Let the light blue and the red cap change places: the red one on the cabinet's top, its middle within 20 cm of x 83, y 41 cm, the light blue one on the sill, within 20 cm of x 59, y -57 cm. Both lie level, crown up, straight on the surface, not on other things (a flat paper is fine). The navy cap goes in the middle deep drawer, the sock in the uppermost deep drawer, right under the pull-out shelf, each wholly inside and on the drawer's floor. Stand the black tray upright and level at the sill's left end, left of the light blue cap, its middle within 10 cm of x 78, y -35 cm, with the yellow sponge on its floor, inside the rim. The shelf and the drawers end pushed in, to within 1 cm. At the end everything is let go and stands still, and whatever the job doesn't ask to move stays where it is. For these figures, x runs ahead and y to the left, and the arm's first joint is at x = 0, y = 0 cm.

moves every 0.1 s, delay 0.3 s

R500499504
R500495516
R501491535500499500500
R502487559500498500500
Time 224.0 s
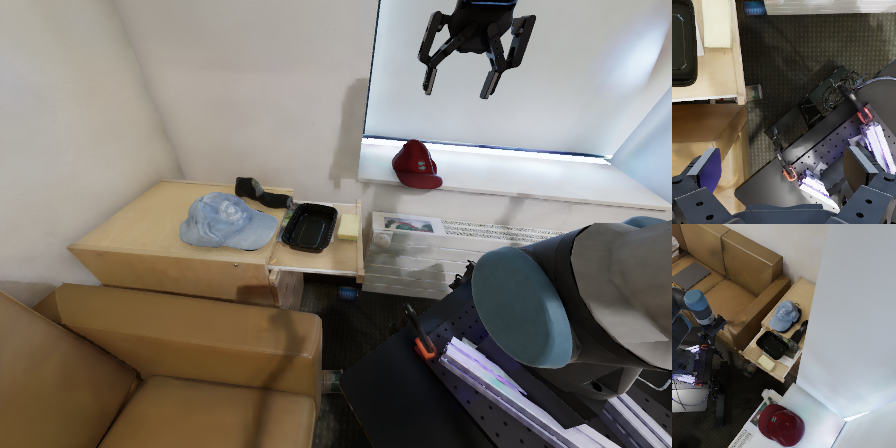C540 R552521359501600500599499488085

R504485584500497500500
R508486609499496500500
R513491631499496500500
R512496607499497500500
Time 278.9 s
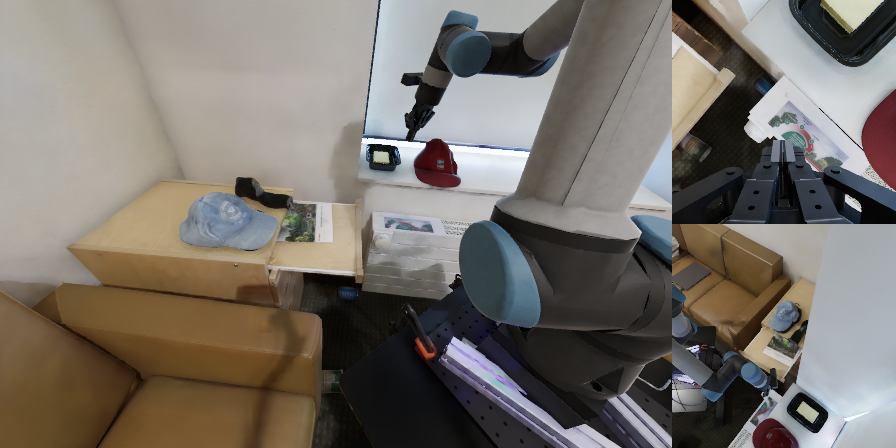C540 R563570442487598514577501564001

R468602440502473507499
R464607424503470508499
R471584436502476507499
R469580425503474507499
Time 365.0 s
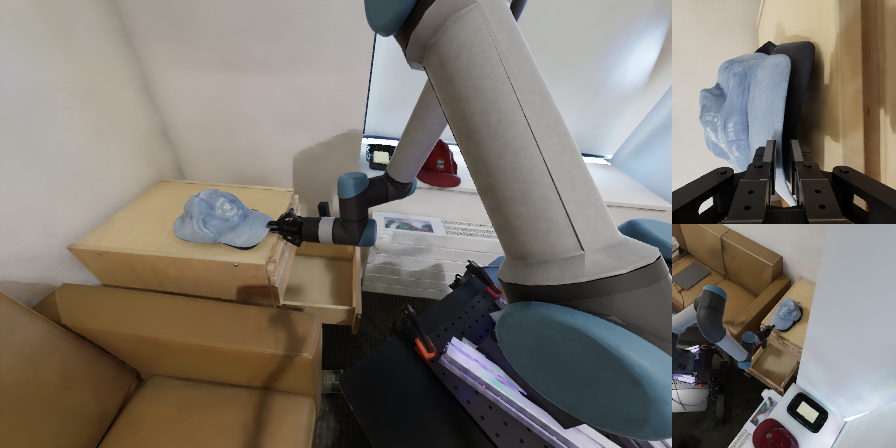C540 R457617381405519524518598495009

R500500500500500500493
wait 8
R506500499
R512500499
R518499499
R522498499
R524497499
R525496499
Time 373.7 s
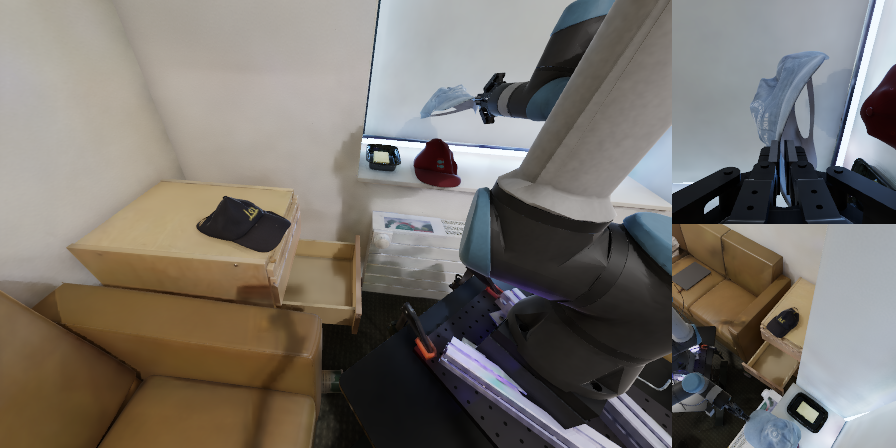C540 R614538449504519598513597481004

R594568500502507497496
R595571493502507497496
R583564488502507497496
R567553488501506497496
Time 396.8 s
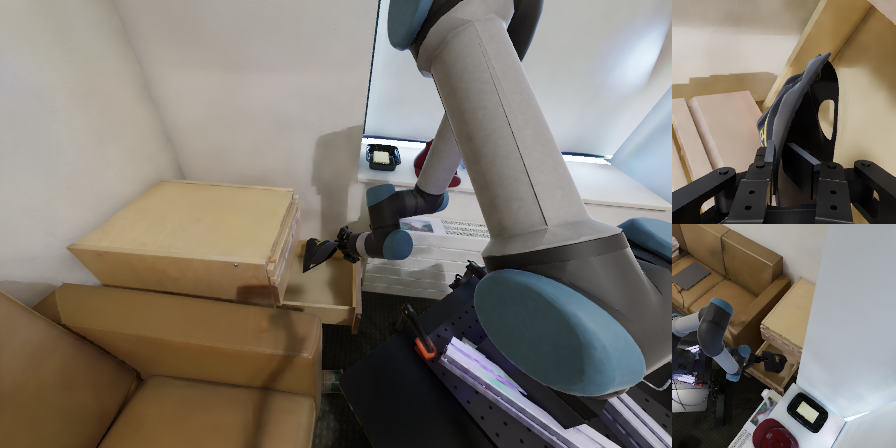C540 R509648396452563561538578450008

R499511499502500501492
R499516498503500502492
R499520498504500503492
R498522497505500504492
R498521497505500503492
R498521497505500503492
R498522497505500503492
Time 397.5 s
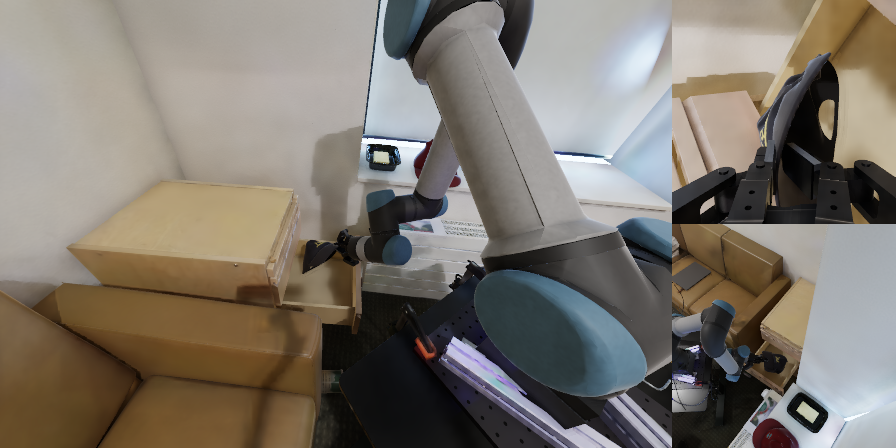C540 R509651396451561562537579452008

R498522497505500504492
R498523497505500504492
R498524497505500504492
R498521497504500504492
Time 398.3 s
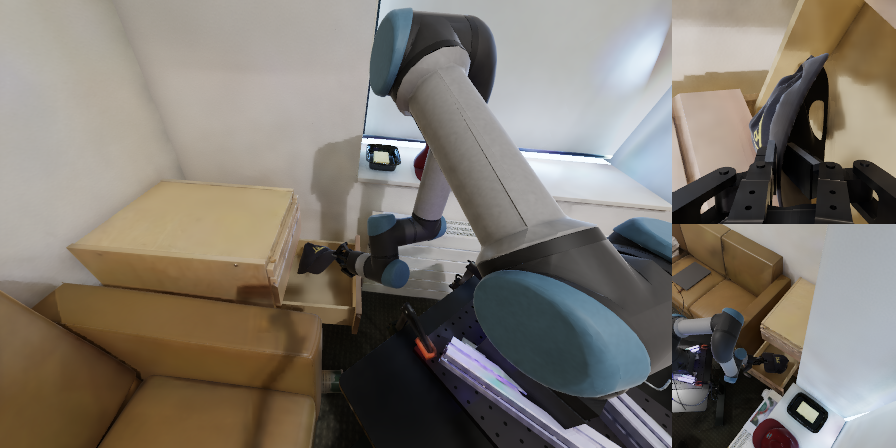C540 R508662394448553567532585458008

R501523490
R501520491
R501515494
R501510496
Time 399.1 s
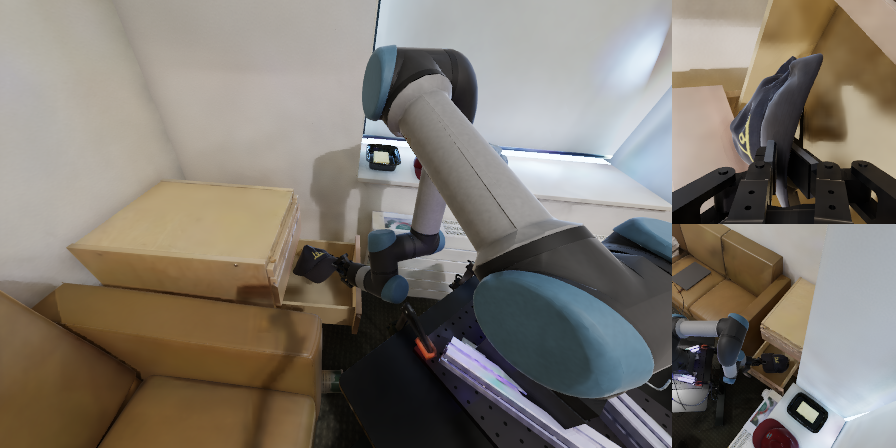C540 R508670390447551567531586459008

R500501500500500500507
hold
hold
hold
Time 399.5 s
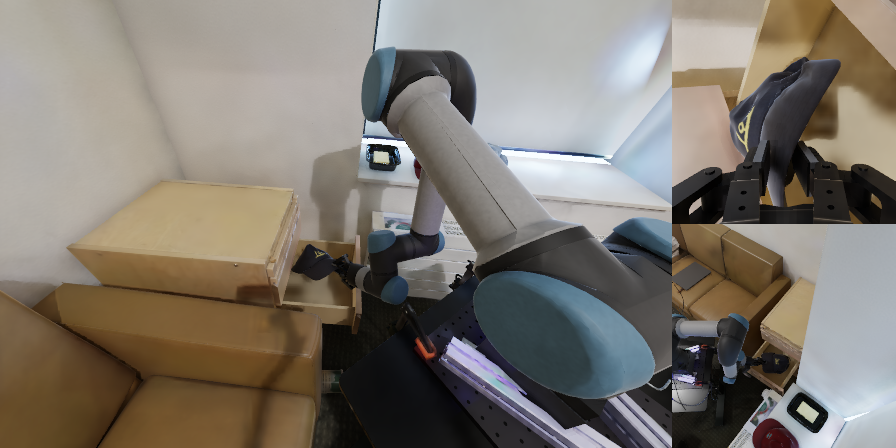C540 R508671390447552567531586459019

hold
hold
hold
hold
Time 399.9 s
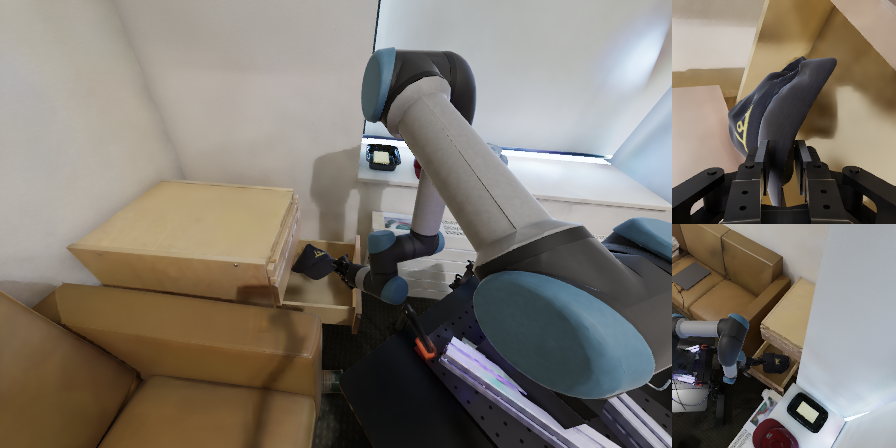C540 R508671390447552567531586459019

hold
R498505500498500498507
R496511498495500496507
R494516497492500494507
R493520496491500493507
R493520496491500493500
R492521496491500493507
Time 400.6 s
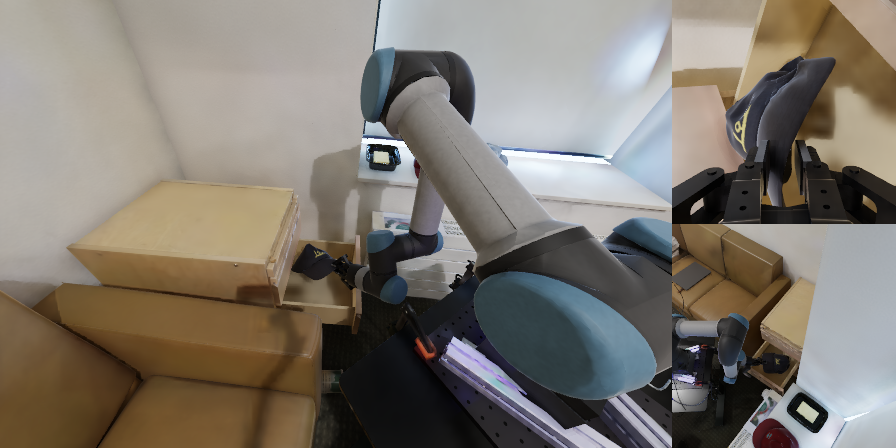C540 R508672390448553567533585458021

R491521496490500493507
R491522496490500493507
R490523496490500492507
R490524496490500492500
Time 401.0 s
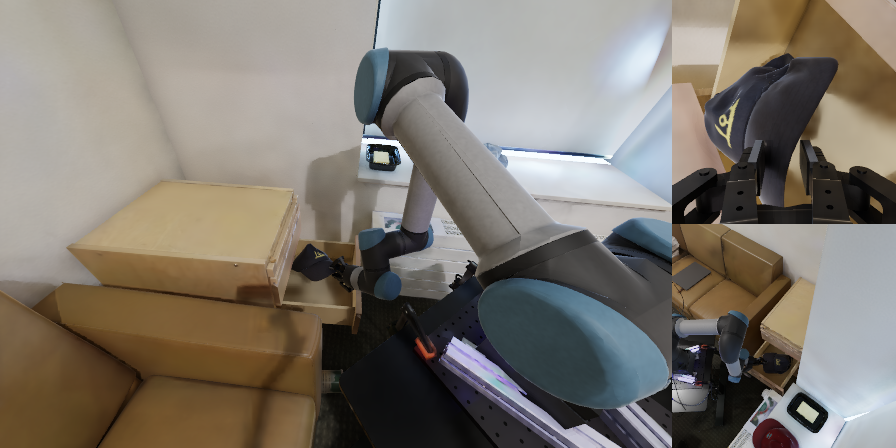C540 R506677389451561563537579452026

R492519497492500494500
R492519497492500494506
R493520497493500495506
R492521497492500494506
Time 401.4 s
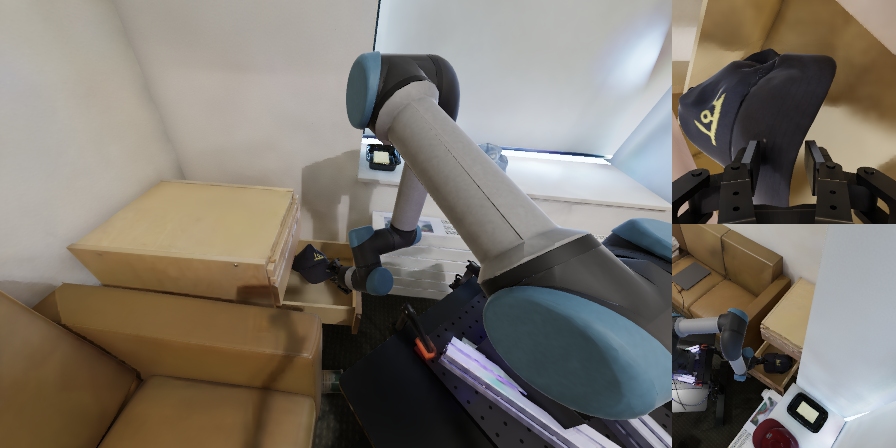C540 R504682388455569557542573446032

R492523498492500494506
R491524498492500494500
R491524498492500494500
R493520498493500495500
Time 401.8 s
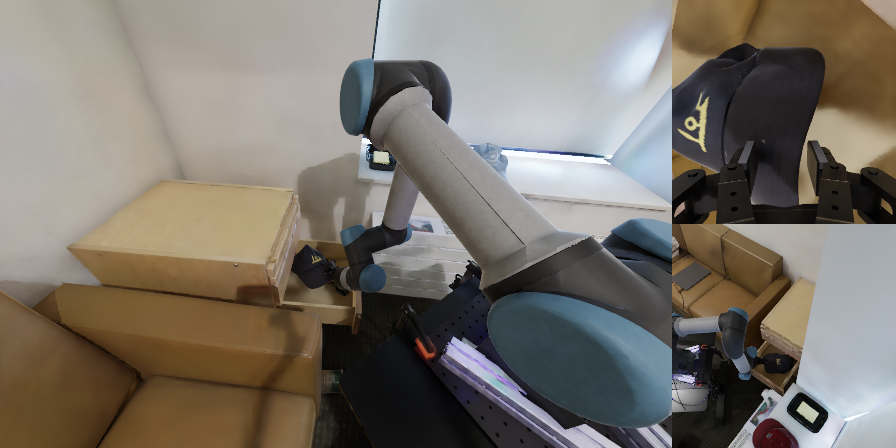C540 R502687388458574553546567442037

R492520498493500495500
R492520498493500495500
R491521498493500495500
R490522498493500495500
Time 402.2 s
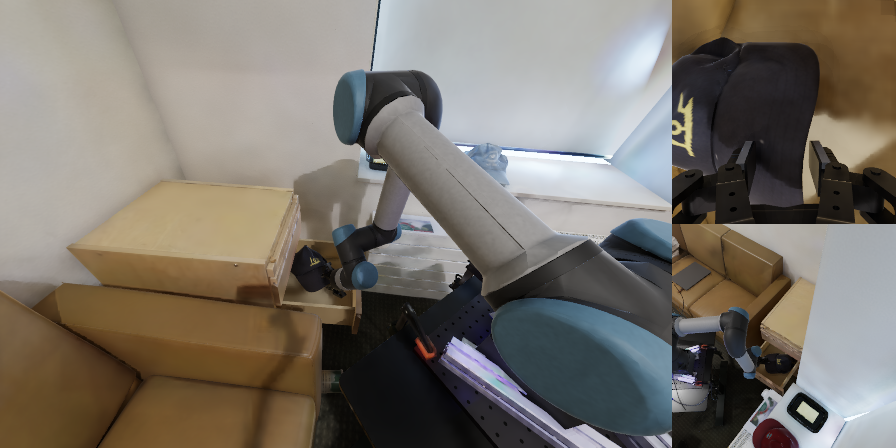C540 R500692388462579548549561438038

R489523498493500494500
R489523498492500494500
R490521499493500495500
R494521499489500492512
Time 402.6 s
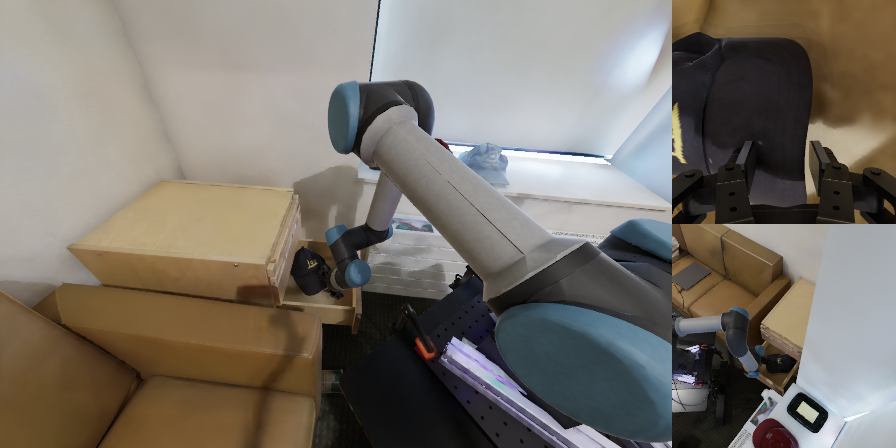C540 R498697388465583544551556435038

R499522500486500489512
R501519500486501490512
R507518499483501487521
R512516498481501485514
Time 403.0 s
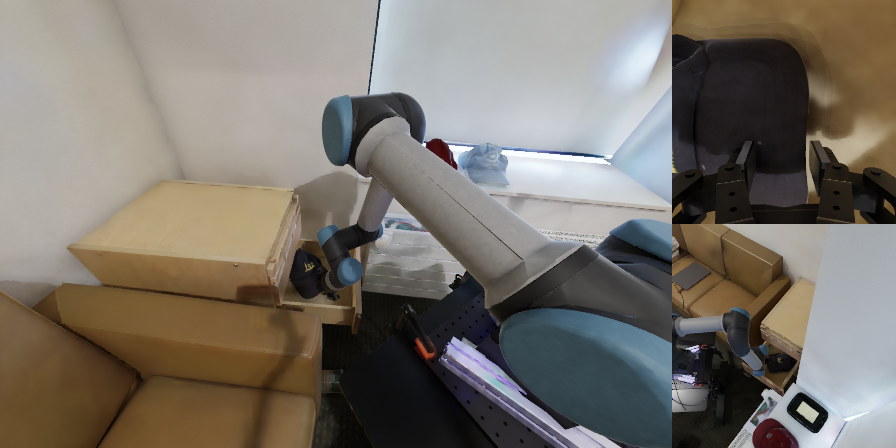C540 R495702388470587538554549431038

R516497497485500488509
R520478497489500491509
R522461497493500495500
R522449498496500497500
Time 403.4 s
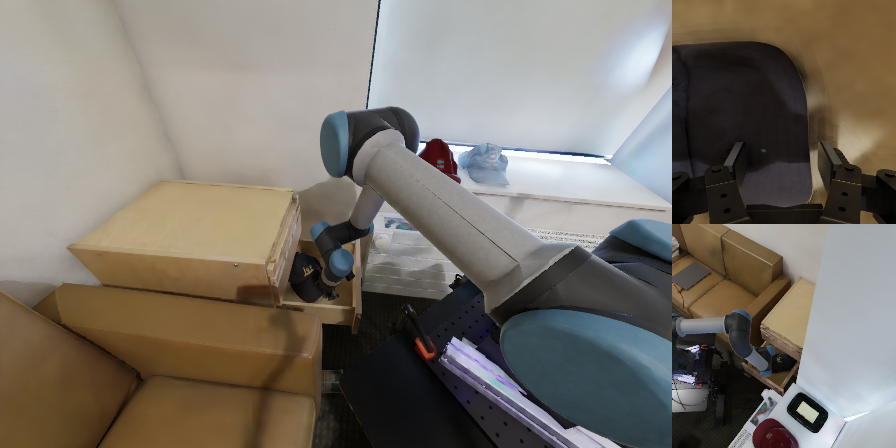C540 R496706388479594526558534426053

R516456500
R511468500
R506480501
R503488501
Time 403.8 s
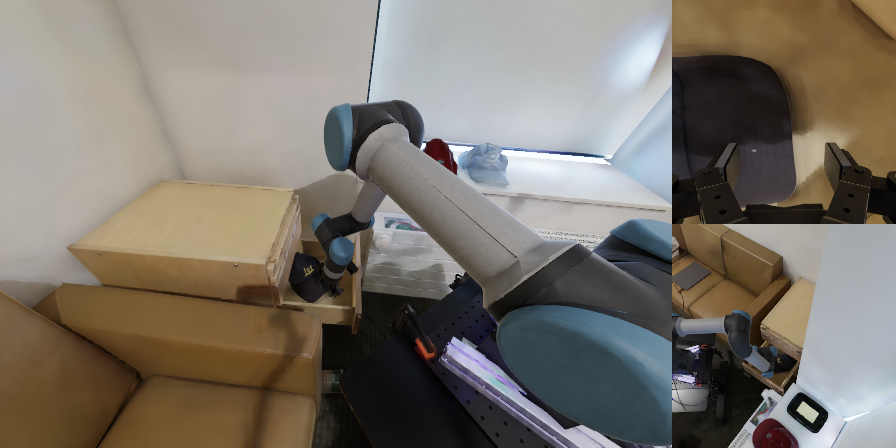C540 R501700387485597519560524424059

R501493501
R500495501
R500496501
R500498501
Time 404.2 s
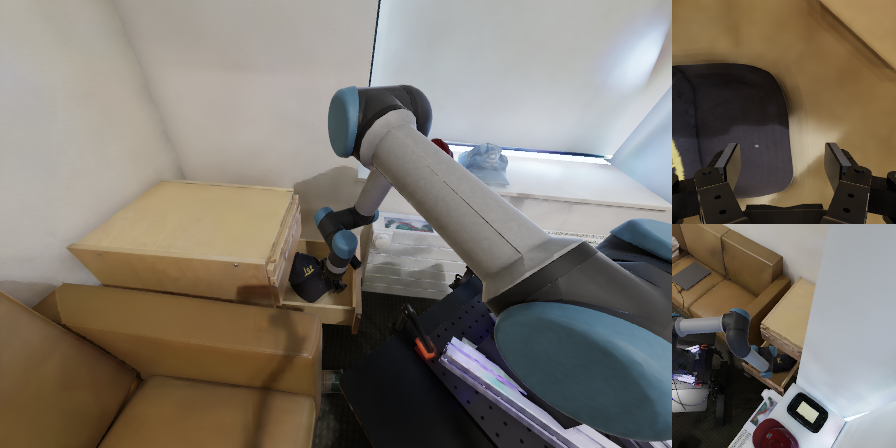C540 R503694387485597519560524423059

hold
hold
hold
hold
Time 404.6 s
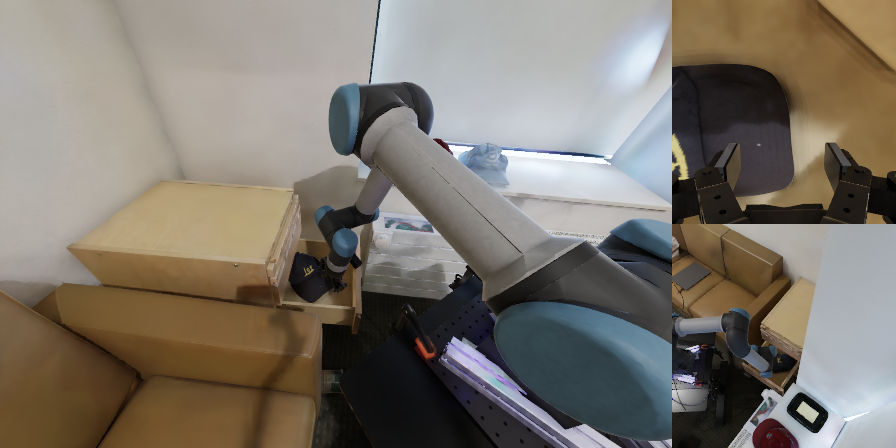C540 R503693387485597518560524423059

R507480500
R514459499
R519452498501497501486
R522452497502494502486
R523459497503490503469
R524467497503488503469
R523474497503487503461
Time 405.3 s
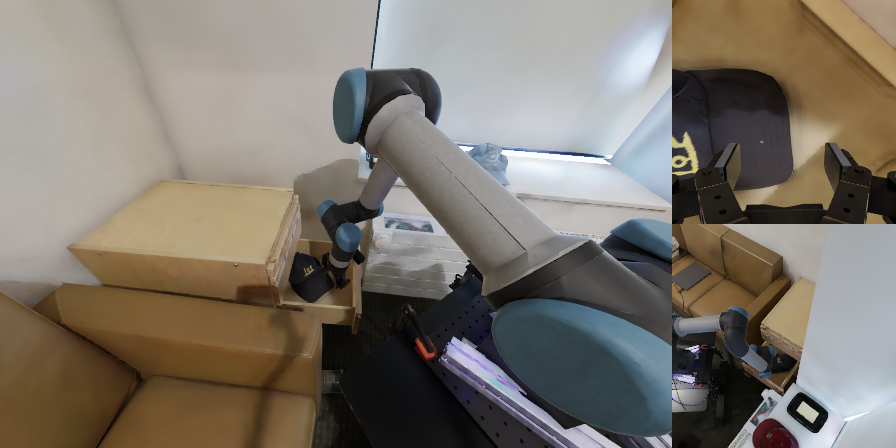C540 R506686387485597518560524424059

R522480497503488503467
R520484497502489503476
R520488497502490503472
R521491498502490503481
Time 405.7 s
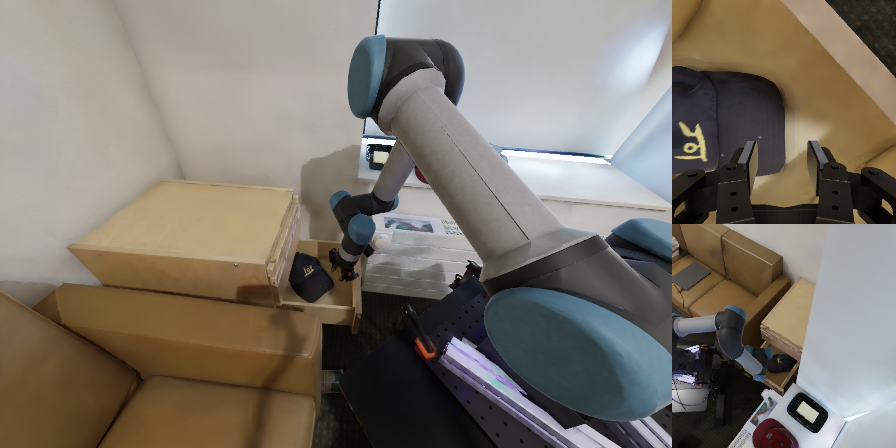C540 R511677386481596519566527430032

R522493498502490503488
R523494498503490502488
R518495498502493502495
R518497498502493502500
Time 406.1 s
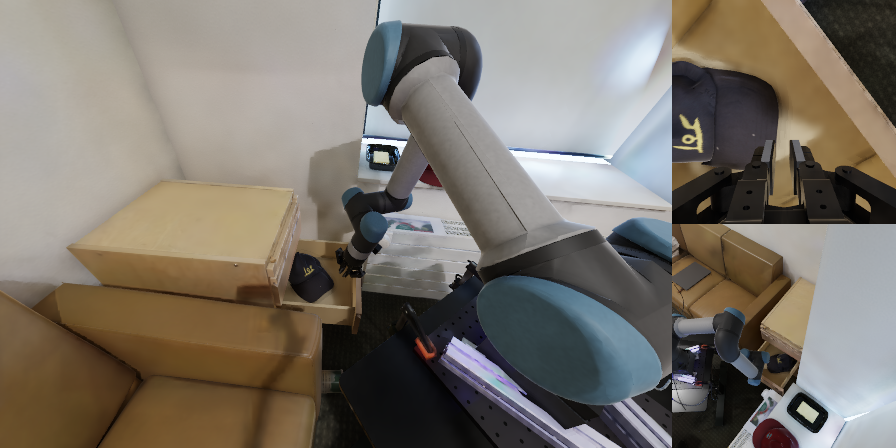C540 R517674385477596518572529437008

R519499498502494502500
R521500498502493502500
R522501498502493502499
R523501498502493501499
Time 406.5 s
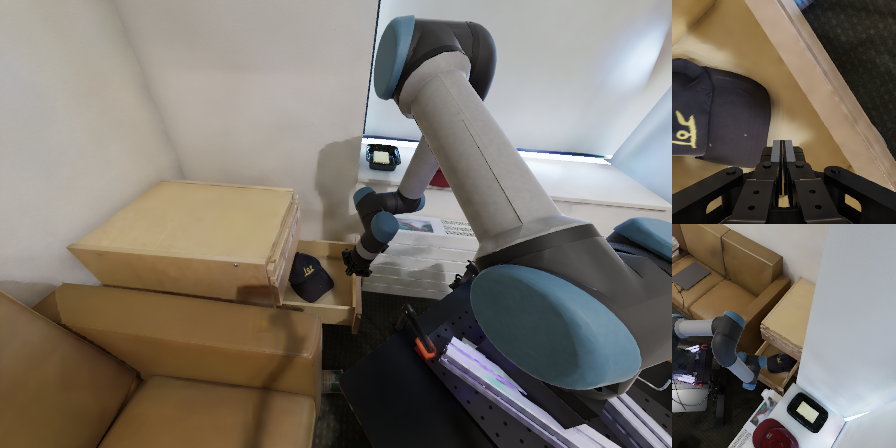C540 R521673385474595518575532442001

R524501498502493501499
R524501497502493501499
R520501498501494501499
R519505497501494502499
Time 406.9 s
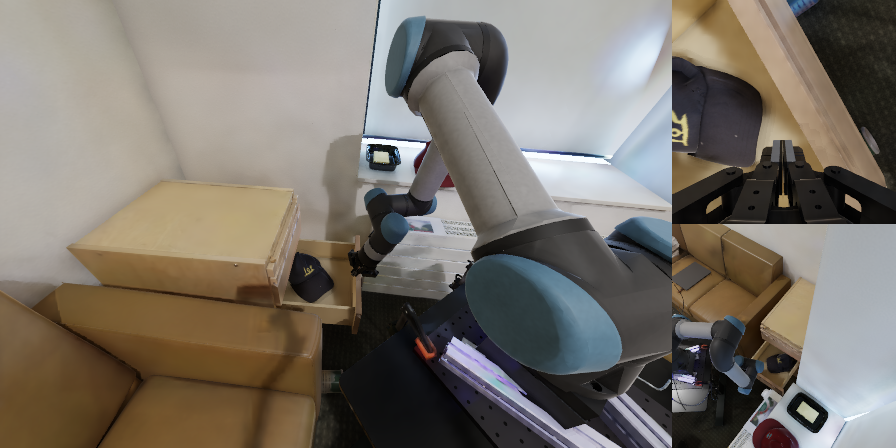C540 R527673384472594518578533447001

R519508497501495502499
R519511497501494502499
R520514496501494501499
R520515495501494501499
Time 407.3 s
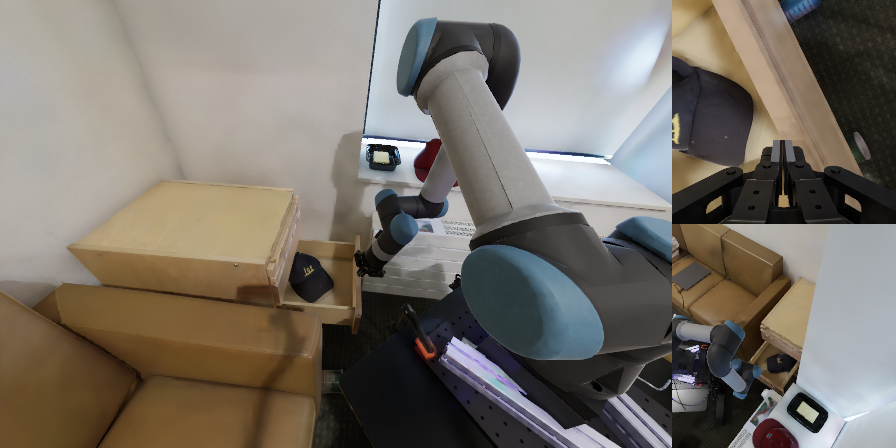C540 R532673384470594518580535452001

R521516495501494501499
R517514495501495501499
R509516495500497501499
R502519496
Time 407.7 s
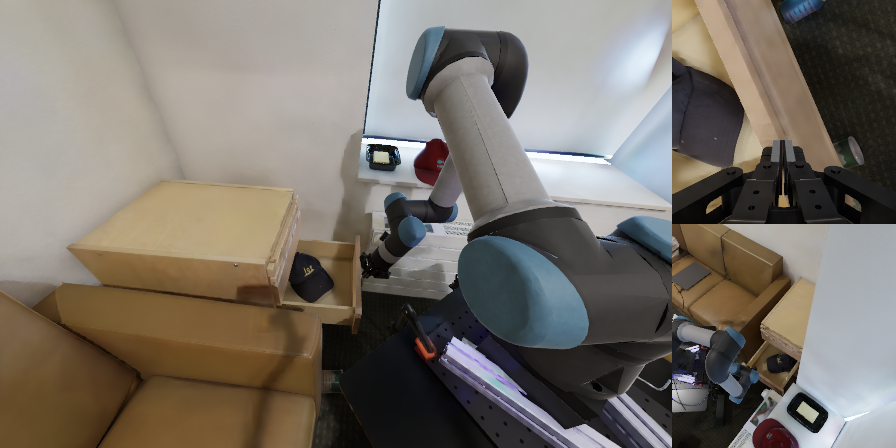C540 R537675384468593517582537456001

R495521496
R492523497
R489524498
R489524498
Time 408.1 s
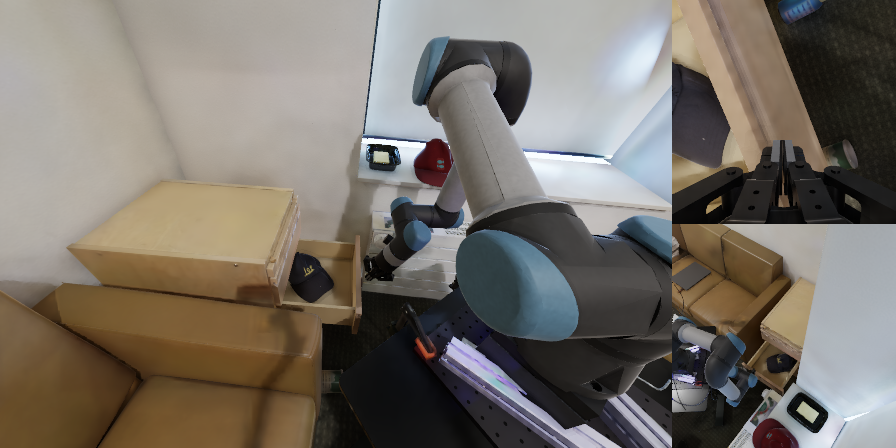C540 R539678384466593517583538459001

R485519499500499501499
R482514499500498502499
R478509499501497503499
R476506499501497504499
